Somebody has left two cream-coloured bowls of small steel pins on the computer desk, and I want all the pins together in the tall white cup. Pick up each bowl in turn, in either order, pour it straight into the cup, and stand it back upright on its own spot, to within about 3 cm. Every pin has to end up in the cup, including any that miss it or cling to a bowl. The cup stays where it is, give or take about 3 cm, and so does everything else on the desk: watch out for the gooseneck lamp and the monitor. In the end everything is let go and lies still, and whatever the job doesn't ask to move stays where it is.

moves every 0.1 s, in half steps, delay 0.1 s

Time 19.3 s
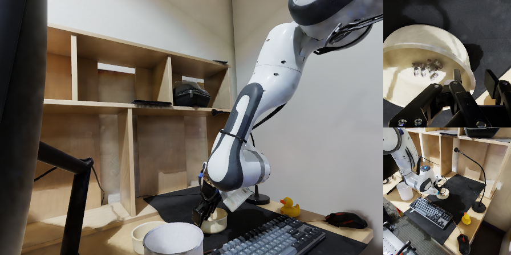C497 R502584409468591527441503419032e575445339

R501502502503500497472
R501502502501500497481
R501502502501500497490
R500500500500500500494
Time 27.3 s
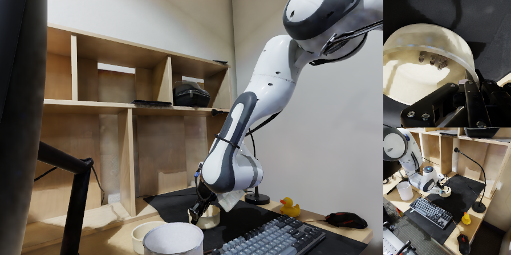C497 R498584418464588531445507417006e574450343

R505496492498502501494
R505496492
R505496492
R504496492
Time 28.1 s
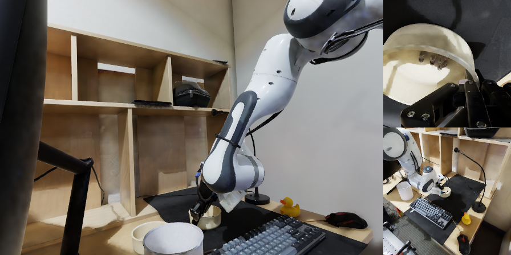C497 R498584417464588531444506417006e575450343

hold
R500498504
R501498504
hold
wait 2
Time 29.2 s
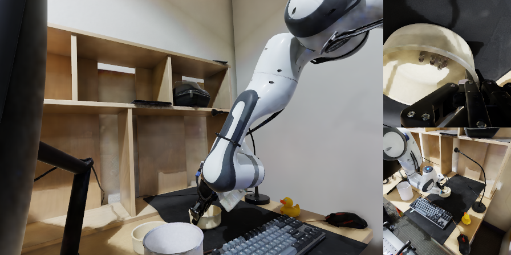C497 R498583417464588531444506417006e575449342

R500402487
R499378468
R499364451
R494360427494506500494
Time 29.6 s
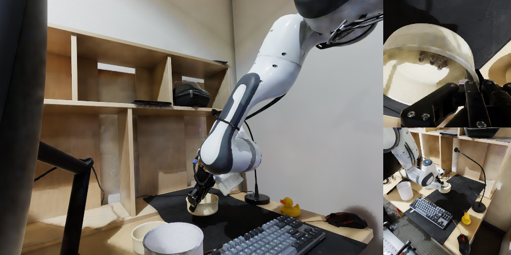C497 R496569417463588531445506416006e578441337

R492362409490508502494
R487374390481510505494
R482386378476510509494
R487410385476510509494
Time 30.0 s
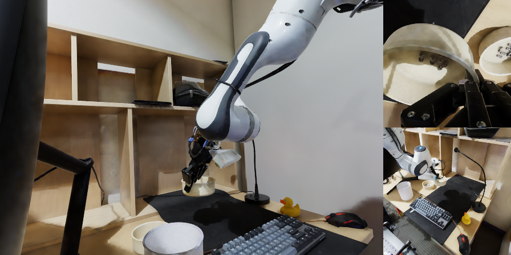C497 R493550405462589526445501417006e584429324

R492430398478508508494
R495446412481506507494
R499466441487504505494
R495470442487504505494
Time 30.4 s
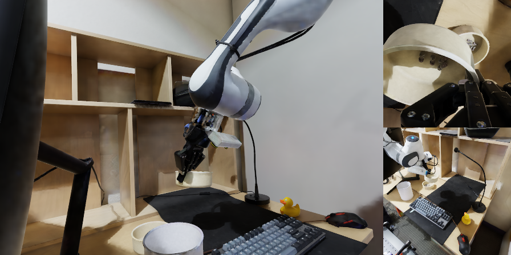C497 R489538388459590516443488419006e589422313

R491470437488504507494
R485466426484504508494
R490470444489504506494
R488470440489504506494
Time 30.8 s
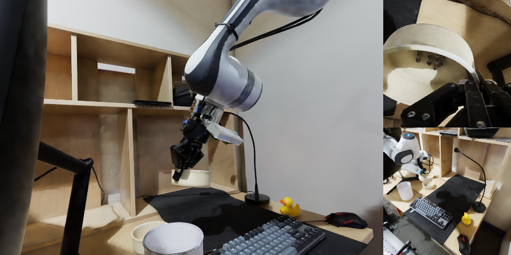C497 R487535377456589509443480421006e591419307

R487472437489504506494
R483472425486504507494
R487476443489504506494
R486476439490504508494
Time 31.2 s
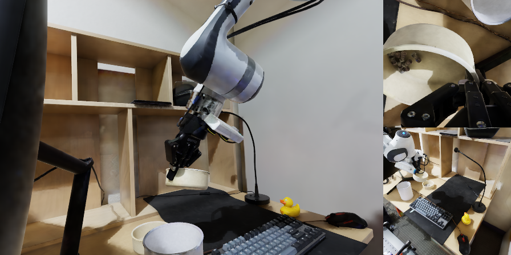C497 R484532367454589503443473422006e592418301

R483478432490506508494
R479478420488506509494
R481480439491504505494
R482480434491504505494
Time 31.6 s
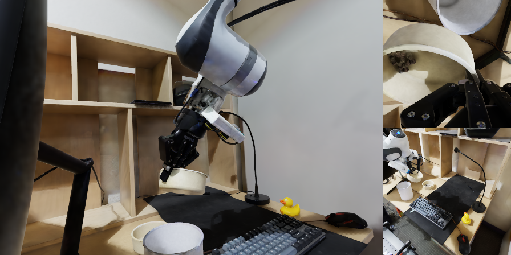C497 R482531355451587498443467425006e593417295

R481482432489506506494
R477482421488506509494
R481484439490506508494
R480484435492506507494
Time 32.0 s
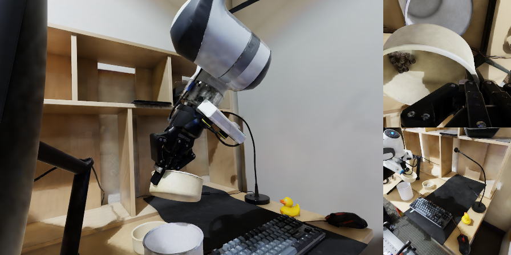C497 R479530344449586493444461427006e594416291

R479484433489506506494
R475486422488506507494
R479486439489506506494
R479488437491506505494
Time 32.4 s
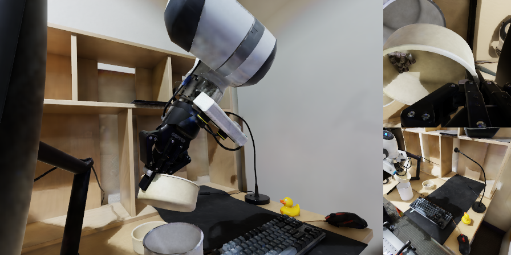C497 R476529333447584489445455430006e594416287

R478490436493506505494
R477490434493506505494
R480490441493506505494
R481490454498508505494
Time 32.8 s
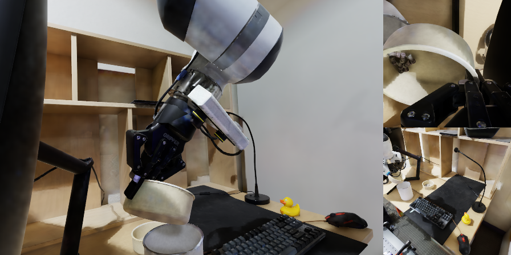C497 R474529323446583485446452431006e595416285

R484492468500510504494
R485492476501510504494
R485492482501510504494
R485492489501510502494
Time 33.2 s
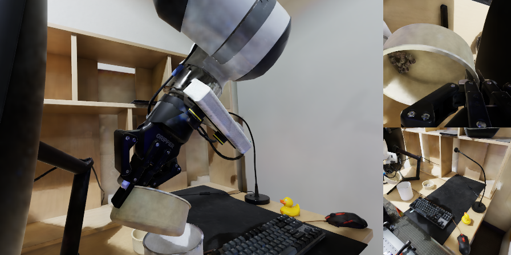C497 R472530314445582482447450432006e595416283

R486492492501510502494
R486492492501512502494
R486492492501512502494
R485492493501512502494
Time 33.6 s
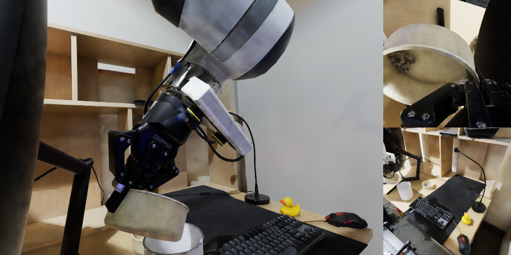C497 R472530311445582482448449432006e595416282

R486492497501512502494
R486490503501512502494
R488490507501512502494
R488490509501512502494
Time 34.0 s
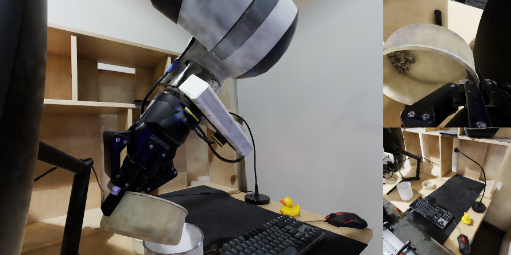C497 R471530309445582482447450432006e595416282

R489490511501512502494
R489490511501512502494
R489492506501510502494
R493494503501506502494
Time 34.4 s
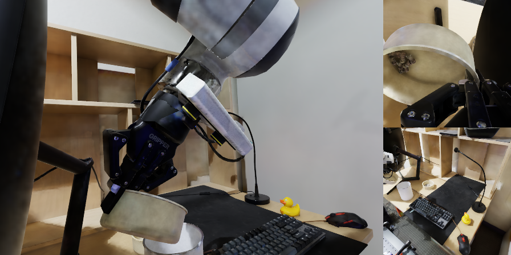C497 R471529310444582484445450433006e595416282

R494496502
R497498503
R497500503
R497500503
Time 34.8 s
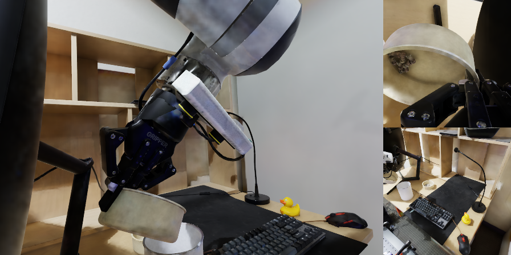C497 R470529310444581486444450434006e595416282

hold
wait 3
R500494504491498505494
R502488510482498509494
R506482515474496512494
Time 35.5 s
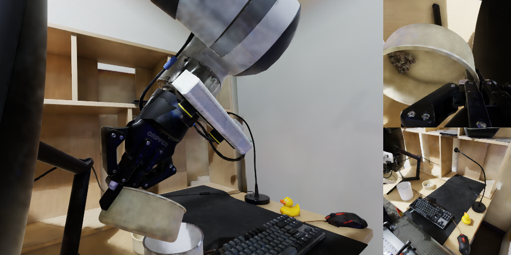C497 R470529310443580485444448436006e595416282

R508476521470494516494
R509470524465494520494
R512468527463496520494
R515466535459496522494
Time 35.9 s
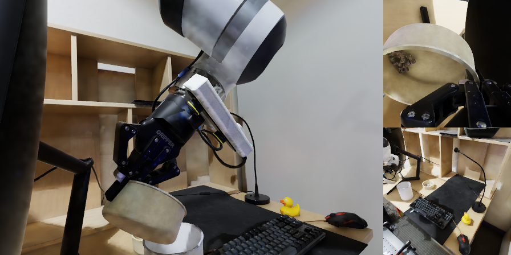C497 R471526313437573473448434446006e596415284

R517466539458496524494
R518470542454498526494
R517476545452498526494
R517486547452500526494
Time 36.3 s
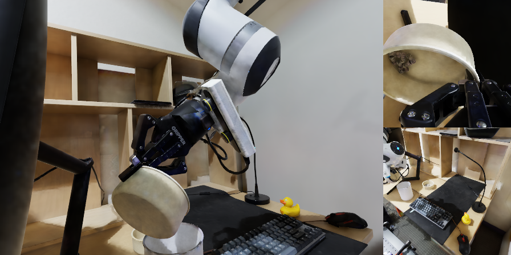C497 R473522319430558459455419462006e596416289

R516492549451500529494
R517496551451502529494
R518498553451504529494
R518498553452504531494
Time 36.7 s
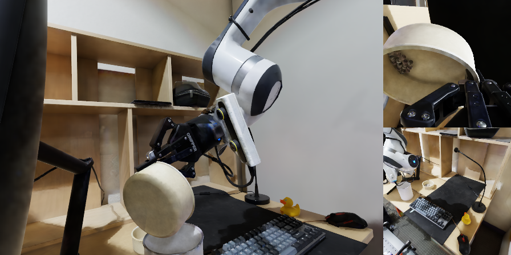C497 R476520326424541450464409481006e595417297

R518498553452504531494
R520500552451506533494
R520500552451506533494
R523500551451508535494
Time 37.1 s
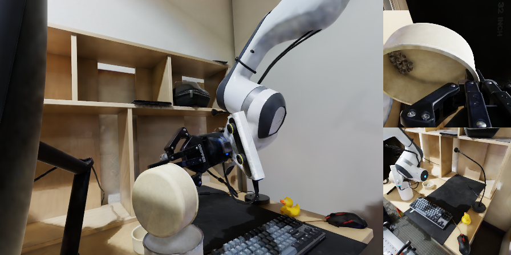C497 R480521334417515446477403508006e592421313

R526500552453508535494
R525500550455510534494
R526500546459510532494
R519496534469506526494
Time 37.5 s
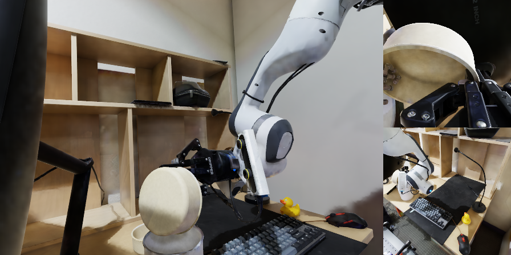C497 R484522341414495449490404528006e591428326

R516496526475504524494
R515492522478504521494
R514488520480504520494
R515488518483504517494
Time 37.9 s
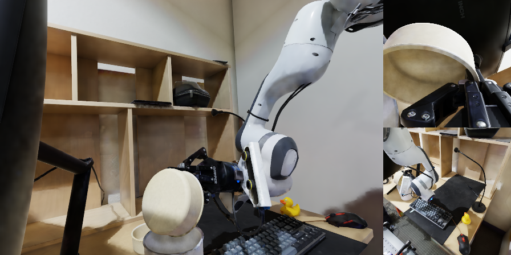C497 R486524345413479455501409542006e590435336

R517488517485504516494
R519490516485504518494
R519490516484504519494
R518490515485504518494
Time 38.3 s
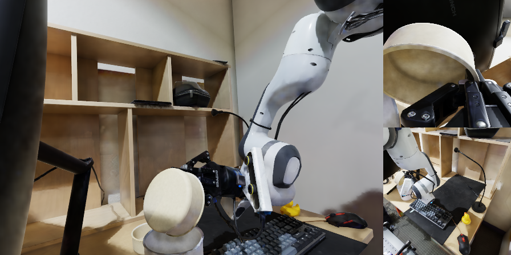C497 R487524347413473458505412547006e591438339

R514490510489502515494
R511488507493502511494
R508484505495500510494
R508480504496500508494
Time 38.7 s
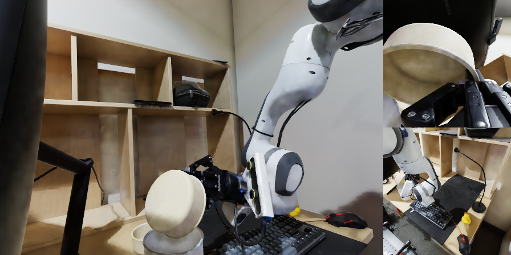C497 R488526349414467461509415551006e591441343

R508480504496500508494
R507484502498500507494
R506490500
R503496497
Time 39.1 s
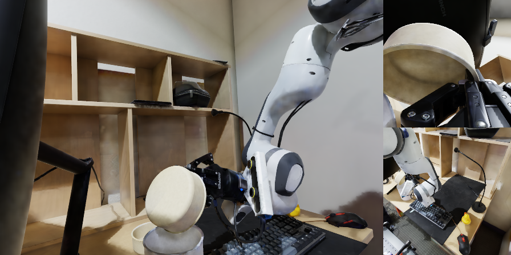C497 R489523350415465462512415552006e591441343

R500500496
R500502494
R500502494
R500500496
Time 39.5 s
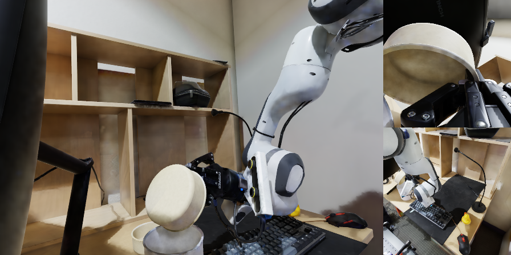C497 R489523350415463462513416552006e591442344

hold
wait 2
R504494511509500495494
R507488523515500490494
R505484530525502482494
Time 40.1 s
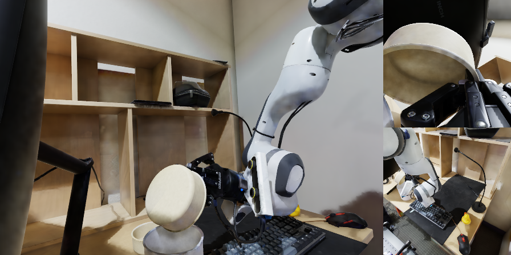C497 R489523350415463462513415551006e592441343

R505484530534502477494
R503484531542502469494
R502486529547502465494
R504488535549502465494
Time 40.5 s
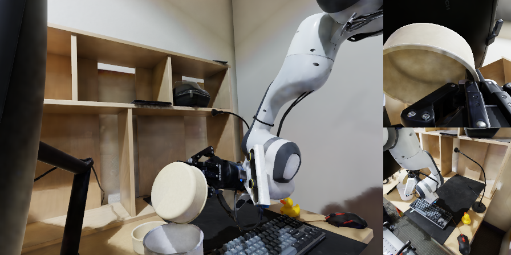C497 R490522355412475459508408539006e594437339

R503492537550502462494
R505498541550502462494
R503502544548502463494
R504506550548502463494
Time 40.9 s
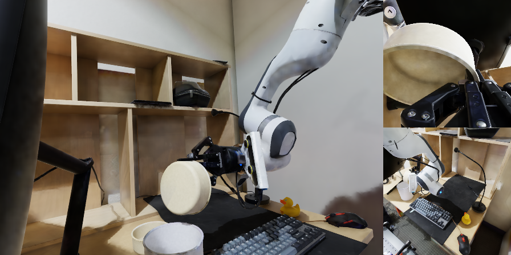C497 R491521361410499456494401516006e595429330

R503510554546502464494
R505514558546502464494
R505516560546502464494
R506520562546502464494
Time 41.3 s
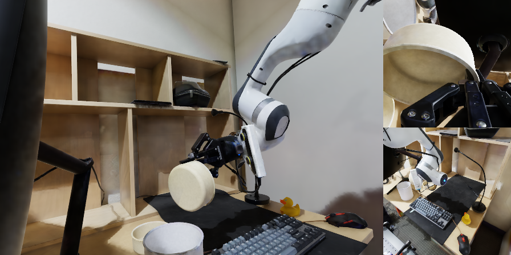C497 R492524369412523458478403492006e595425323

R505524564546502464494
R505528564545502466494
R507530566545502466494
R507534566545500466494
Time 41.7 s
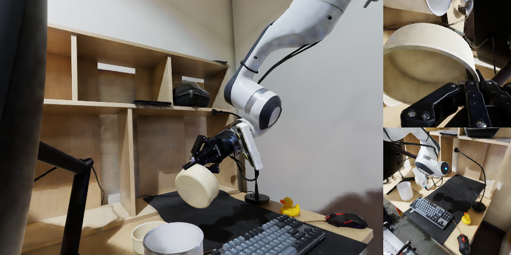C497 R493529376417544464465411472006e595424320

R510538567546500468494
R509540565546500468494
R509546565546498470494
R509554563548496469494
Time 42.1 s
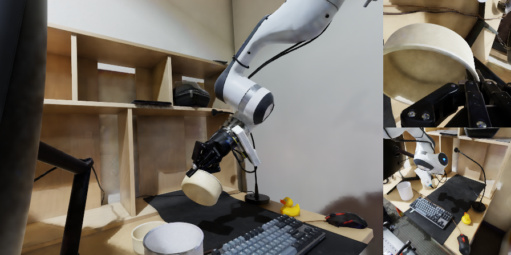C497 R496536386428565477450428451006e592424319

R507560564548496469494
R507566564548494469494
R507572564547494472494
R508576561547492472494
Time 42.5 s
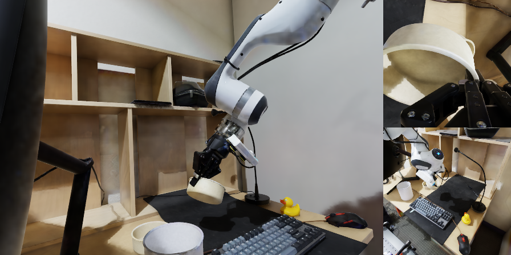C497 R498545394440580491443450435006e589425320

R510578560547492472494
R510580556549492471494
R509580552550492473494
R509580546548490474494
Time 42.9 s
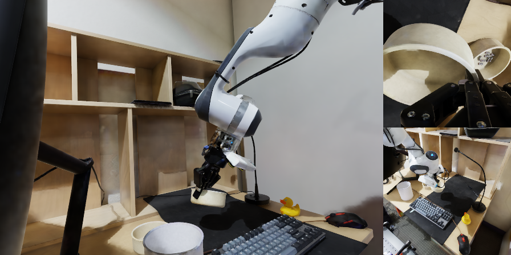C497 R501557401452587508441474424006e583429324

R512580543544490475494
R515578539537492480494
R511570536530494484494
R508558533524496489494
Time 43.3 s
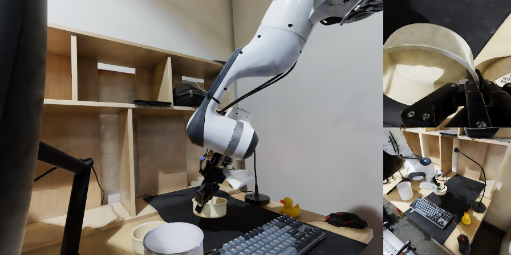C497 R503570405462590522443496418006e577435329

R500546530517498494494
R495534527512500498494
R495526526511500500494
R496520525509502501494
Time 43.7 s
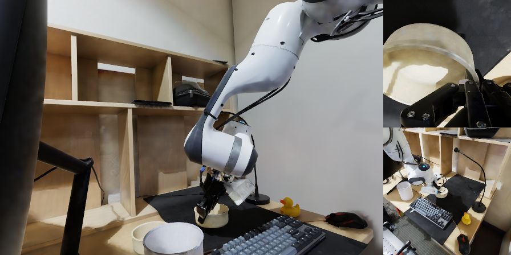C497 R504578407465590527444503417006e574441334

R498512522507502502494
R497512520506502500494
R496510518506500500494
R496512517508500499494
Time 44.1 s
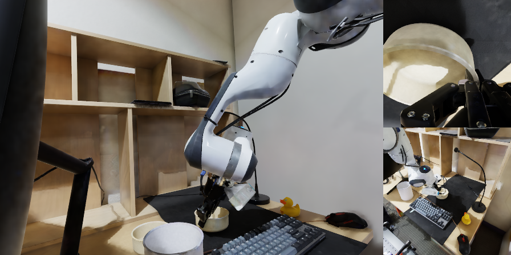C497 R504581408464590527444503417006e574444337

R497512514508502499494
R497508514506502500494
R497502514506502500494
R499500513
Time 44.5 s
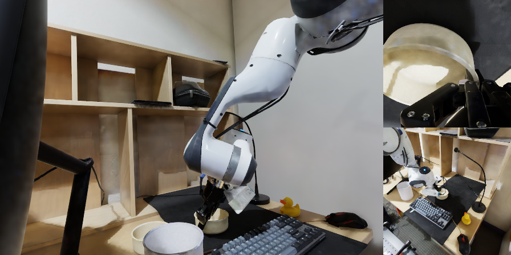C497 R504583408465589528444504417006e574445338

R498500511
R498500511
R498500511
R500500511
R498500507
R500498504
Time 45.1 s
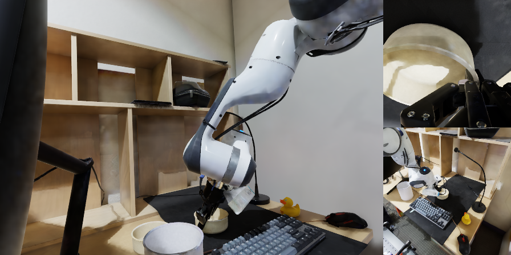C497 R504583409465589529444505417006e573446339

hold
hold
hold
hold
R501498497500500500534
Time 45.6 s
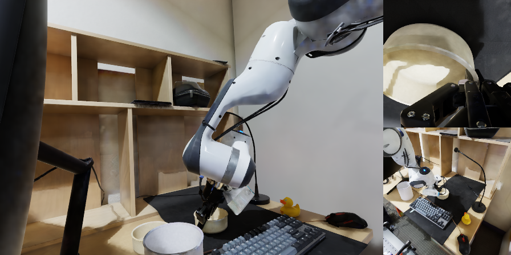C497 R503583410465589530444506417006e573446339

R501498497500500500534
R501498497500500500533
R501498497500500500524
R502500499500500500515
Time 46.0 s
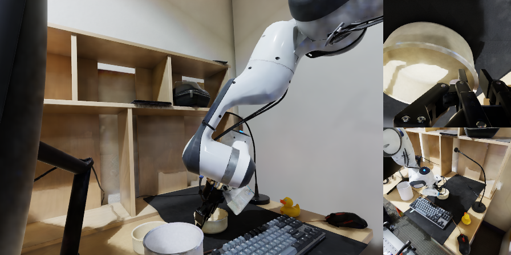C497 R503583410465589530444506417028e573446339

R502500499500500500507
hold
hold
hold
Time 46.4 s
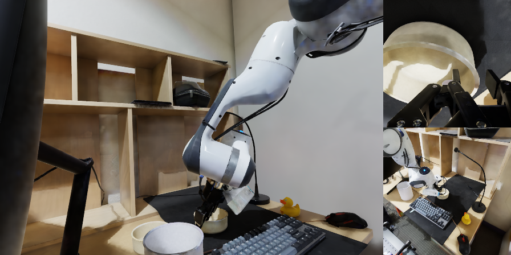C497 R503583410465589530444506417040e574446339

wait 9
R499474498
R497448497500498500500
R488418490501486502500
R477394479500476504500
R461398459498466505500
R449412444498460505500
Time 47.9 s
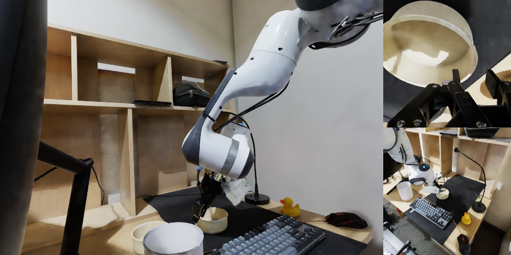C497 R500575410462587530449507414040e575442336

R456440444497466503500
R450466440496468501500
R443482438496468501500
R439490440496470501500
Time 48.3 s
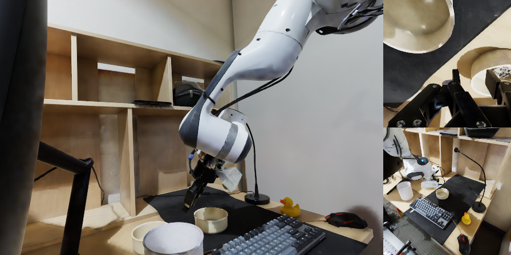C497 R492566404455586524463507407040e578437332

R433494440497470503500
R427498442497472503500
R428504446497474503500
R424510450495474504500
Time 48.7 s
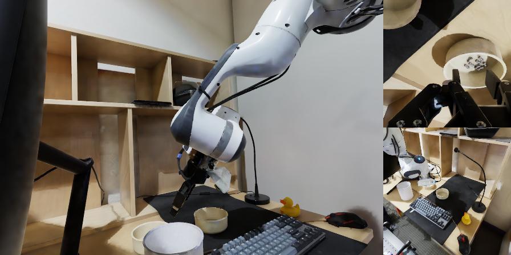C497 R482564394451585518476507403040e577437331

R424514456495474504500
R427516463495476504500
R436514473495480504500
R445516478497484503500
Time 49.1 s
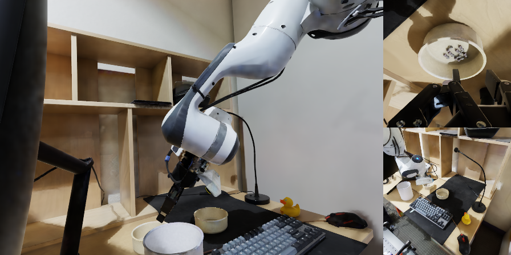C497 R473565387448584512488507401040e575439332

R452516480496486501500
R457514482496488501500
R462514484496490501500
R465512487496490501500
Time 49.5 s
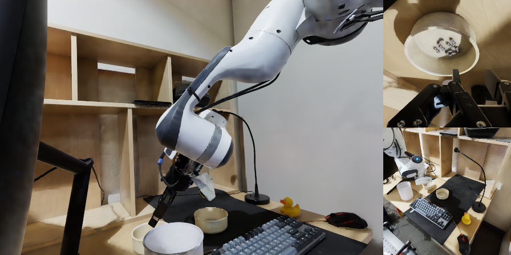C497 R468566384446584510493507400040e574441334

R468512488496492501500
R468512488496492501500
R468510488496492501500
R471510492496492501500
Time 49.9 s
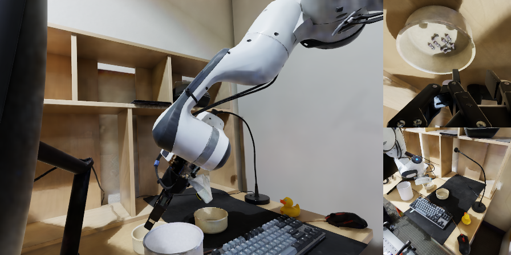C497 R466567382446584508496507400040e573442334

R476508494496494500500
R482506496496496500500
R484506497
R485506499
